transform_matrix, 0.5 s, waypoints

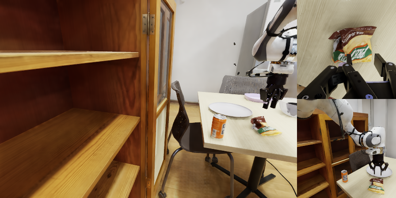R 536 -386 128, -1 1 -100, -13 -99 -1, 43. Camera 94 407 385, 90 -31 -31, -32 -95 0
matrix: 0.992 -0.129 -0.011 0.536 -0.129 -0.992 0.012 -0.386 -0.012 -0.011 -1.000 0.128; gripper: 0.043

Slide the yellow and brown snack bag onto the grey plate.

matrix: 0.991 -0.132 0.002 0.567 -0.132 -0.991 -0.002 -0.393 0.002 0.002 -1.000 0.083
